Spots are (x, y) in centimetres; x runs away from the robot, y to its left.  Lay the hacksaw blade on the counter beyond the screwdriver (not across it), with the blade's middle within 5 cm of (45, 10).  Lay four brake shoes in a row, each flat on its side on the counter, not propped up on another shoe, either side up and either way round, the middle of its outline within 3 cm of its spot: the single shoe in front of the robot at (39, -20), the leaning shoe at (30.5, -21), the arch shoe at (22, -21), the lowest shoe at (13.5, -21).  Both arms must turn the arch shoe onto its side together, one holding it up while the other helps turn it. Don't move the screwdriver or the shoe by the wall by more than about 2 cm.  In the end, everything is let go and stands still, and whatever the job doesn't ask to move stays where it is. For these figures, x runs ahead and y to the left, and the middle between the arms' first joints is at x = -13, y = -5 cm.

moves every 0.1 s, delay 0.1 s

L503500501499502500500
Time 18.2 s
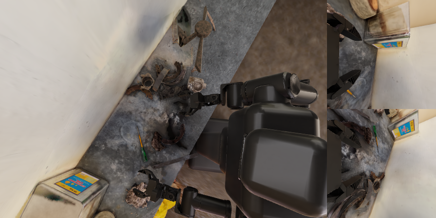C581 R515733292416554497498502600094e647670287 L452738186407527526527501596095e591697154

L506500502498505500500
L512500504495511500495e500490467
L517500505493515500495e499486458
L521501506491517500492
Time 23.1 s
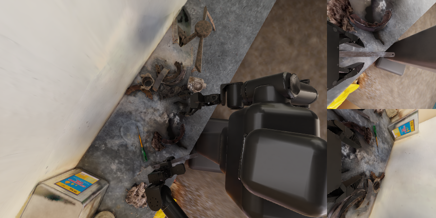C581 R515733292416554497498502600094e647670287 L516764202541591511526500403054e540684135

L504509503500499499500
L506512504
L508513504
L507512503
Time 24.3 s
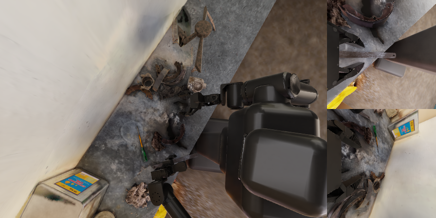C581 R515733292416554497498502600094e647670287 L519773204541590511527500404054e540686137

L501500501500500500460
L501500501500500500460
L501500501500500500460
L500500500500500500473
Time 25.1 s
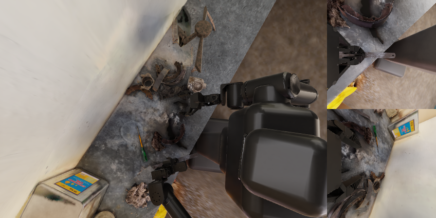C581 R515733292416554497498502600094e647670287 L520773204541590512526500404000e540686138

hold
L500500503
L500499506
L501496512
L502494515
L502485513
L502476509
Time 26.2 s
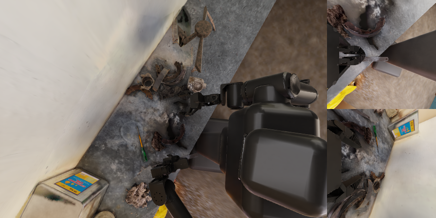C581 R515733292416554497498502600094e647670287 L521756211541590512527500404000e540684135

L500487499e492489491
L498495498
hold
hold
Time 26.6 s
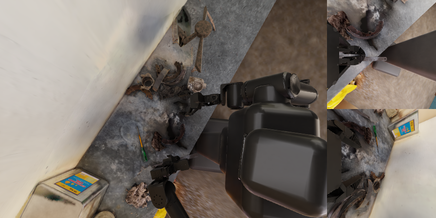C581 R515733292416554497498502600094e647670287 L521753210541590512527500404000e538682133

L500499499499500500540
L500499499499500500540
L500500500500500500540
L500500500500500500527
L500500500500500500515
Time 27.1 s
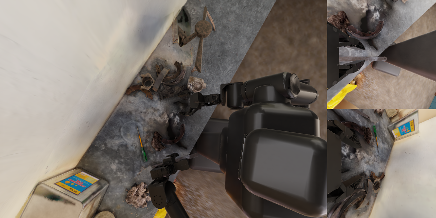C581 R515733292416554497498502600094e647670287 L521753210541590511527500404044e538682133

L500500500500500500507
hold
hold
hold
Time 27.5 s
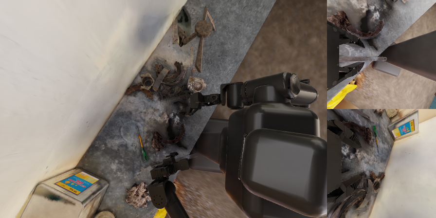C581 R515733292416554497498502600094e647670287 L521753210541590511527500404051e538682133

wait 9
L499503498
L498506496
L495513492
L493518489
L492519488e492494499
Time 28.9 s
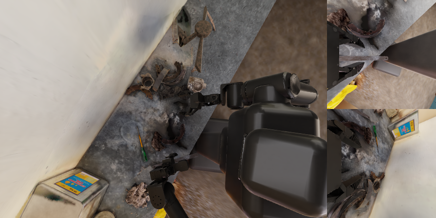C581 R515733292416554497498502600094e647670287 L519758208541590512527500404051e537681133

L492518489e491494499
L493516488
L496516491
L500515496
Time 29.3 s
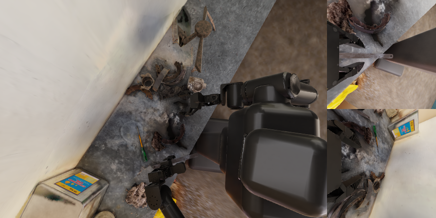C581 R515733292416554497498502600094e647670287 L516764203541590512527500404051e536681133

L503514500
L505513502
L506512502
L504507502
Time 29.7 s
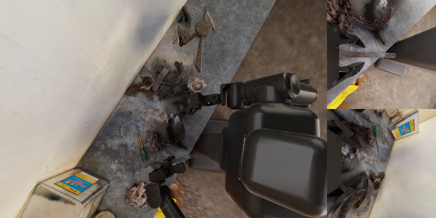C581 R515733292416554497498502600094e647670287 L517769203541590511527500404051e536681134

L504506502
L503507502
L504507502
L504506502
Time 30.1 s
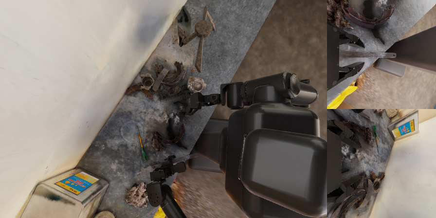C581 R515733292416554497498502600094e647670287 L518772203541590511527500404051e536682135

L504507503
L503505502
L503503502
L502503502
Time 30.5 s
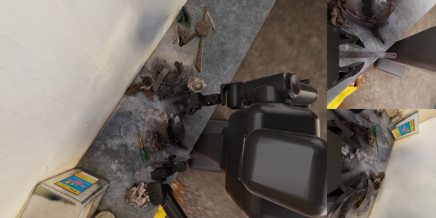C581 R515733292416554497498502600094e647670287 L519773204541590511527500404051e536683136

L502503501
L501501501
L501501501500501501460
L501501501500501501460
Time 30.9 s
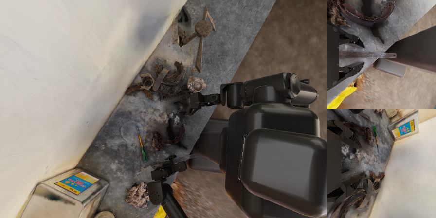C581 R515733292416554497498502600094e647670287 L519774204541591511527500404043e536683136

L502500502500500500460
L501502501500499500474
L501502501500500500476
L501502501500500500476
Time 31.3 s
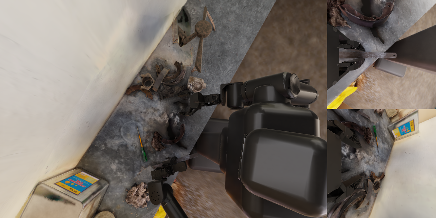C581 R515733292416554497498502600094e647670287 L519774204541591511526500404024e536683136

L501502501500500500476
L501502501
L501502501
L501502501
L501502501
L501502501
L501502501
L501502501
L501502501
L501502501
L501502501
L501502501
L501502501
L501502501
L502501504
L502500507
L503498512
L503495516
L502485513
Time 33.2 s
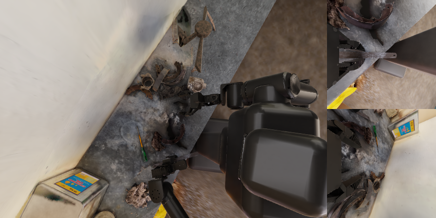C581 R515733292416554497498502600094e647670287 L520773207541591511527500404024e536683137

L501476510
L499466505
L499460502
L498467501
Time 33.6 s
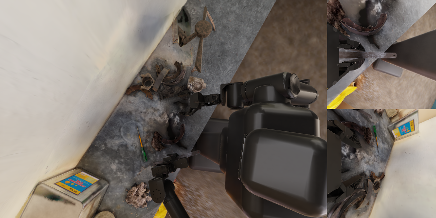C581 R515733292416554497498502600094e647670287 L521760210541590511526499404024e537682135

L498476501
L499487500
L498495500
hold
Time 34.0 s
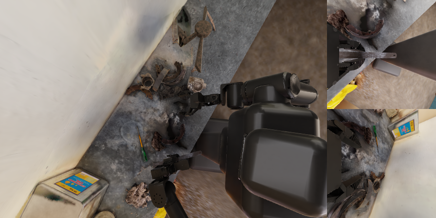C581 R515733292416554497498502600094e647670287 L521754210541591511526500403024e537681132

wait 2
L494499500500497500490
L490498500500496500490
Re500498521 L479497500501491501490
Re499497528 L470496500501487501490
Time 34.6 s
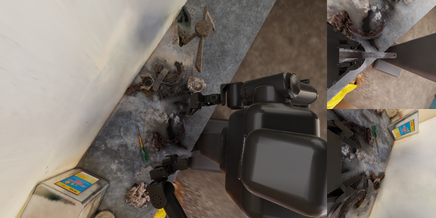C581 R515733292416554498499502600094e647670288 L517754211540590514532501405024e536680132

L465495499501486502490e492492496
L464495500501485502490e492492497
Re498496526 L464495498500485501490
Re497495532 L465495499501485501490
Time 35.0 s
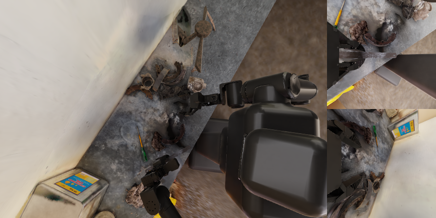C581 R515733292416554498498502600094e647670294 L503752210535591523552502414024e534678131

L463496501502485502490
L464497502502485501490
R501502496500499498500 L464498501501485501490
R501505492500498497500e493500523 L464499501501485501490
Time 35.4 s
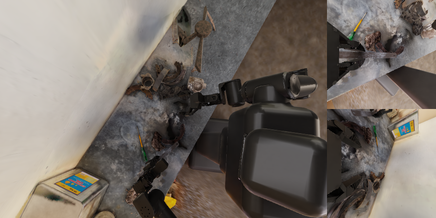C581 R516734291417556497497502600094e646670300 L488751210527591531569504428024e532678133

R499507483501496494495e488506524 L464499502502485501490
R500511476501494491495 L464499501502485502490
R498510470500493491492 L464499501501485502490
R498511469501492490493 L464499501501485501490
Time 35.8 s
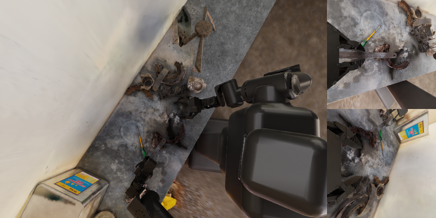C581 R517740282425565491490502600090e641674304 L474751210518591538583507445024e530678136

R498511469501492490492 L464501502502485501490
R498511469501492491494 L464502501502485501490
R499512470502492490492 L467507501501485501490
R499512470502491490494 L468511501501485501490
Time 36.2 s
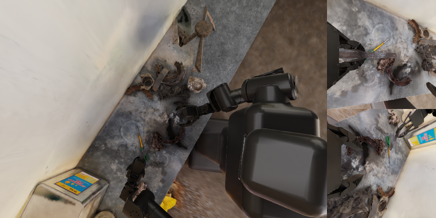C581 R518746270438577485480503598082e630683304 L459752211508590543593509464024e527679141

R498510472501491490492 L471514501501485501490
R500512475502492490494 L472514500501485501490
R498510478502492490492 L475513500501486501490
R500510480502491490494 L476512500501485501490
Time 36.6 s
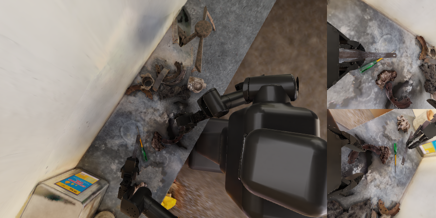C581 R518751258454586478469507595074e616693300 L448758211497589545598511485024e525681147

R498509484502492490492e455514504 L479511501501485501490
R500510485503492490494 L481510501501485501490
R497510494504492490492 L483510501502485501490
R498511495505491488495e437499531 L485510501502486501490
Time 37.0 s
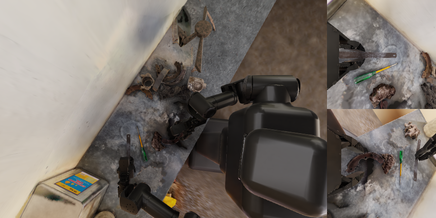C581 R519754248469591474461513591066e598697301 L439762211485588544599513507024e525682152

R499511496505491487495e437496525 L489510501501488500490
R498510498505491487500e441494517 L492509502501490500490
R498511501505491488500 L496510502501494500490
R499510502504492489500 L499512501
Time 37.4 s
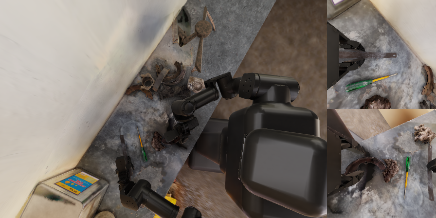C581 R519757243489596473452519586062e578697307 L435766210479588543597513521024e525684156

R499506505503496494500e472490512 L500508501
R498505507504497495500 L500506502
R502506506504495492500 L499506503
R500506505503495493500e470487508 L500506502
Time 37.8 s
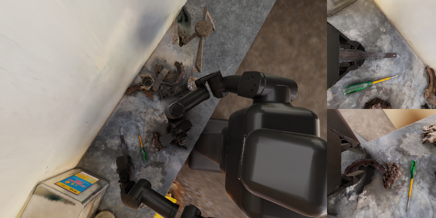C581 R520758240502596473448524582062e565694308 L435769210479588543597513522024e525684158

R498506507504495493500e468484511 L500506502
R498506509505495492500 L500507503
R498505509504497495500 L501505503
R499504510503498497500 L501503502500500500520
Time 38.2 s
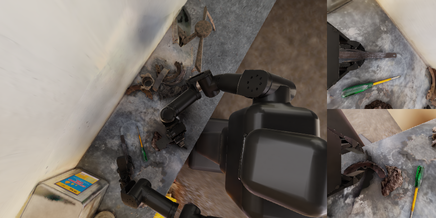C581 R519759238512596475444527578062e554689308 L435771210479588543597513522024e524684159

R500503509503498496500e482486511 L500502502500500501520
R498502509502500497500e484487512 L500502503500500500518
R496503515503501500500 L501501503500500500508
R499504513503501500500 L501501503
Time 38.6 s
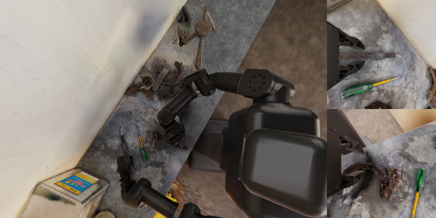C581 R519759238516596475444530577062e549687308 L435772210478588543597513522043e524684160

R499503511 L500500502
R499503511
R499501508
R499500505
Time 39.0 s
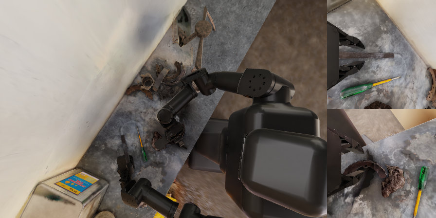C581 R520760240516596477444528578062e549686309 L435772211478588543597513522043e524684160

R499500502
hold
hold
hold
